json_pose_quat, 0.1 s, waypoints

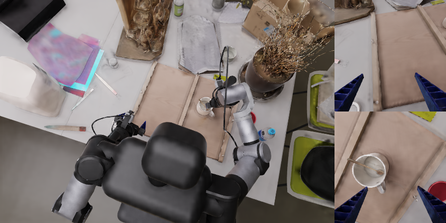R 452 -164 126, 17 10 -98, 52 -86 0, 102. L 240 228 112, 79 -10 -60, -15 -99 -3, 103. Camera 15 -22 1318, 25 8 -96, 33 -94 0
{"right": {"position": [0.452, -0.164, 0.126], "rotation": [0.026, -0.958, -0.267, -0.097], "gripper": 0.102}, "left": {"position": [0.240, 0.228, 0.112], "rotation": [0.019, 0.891, -0.075, 0.448], "gripper": 0.103}}

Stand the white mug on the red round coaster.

{"right": {"position": [0.450, -0.140, 0.128], "rotation": [0.027, -0.955, -0.280, -0.096], "gripper": 0.103}}
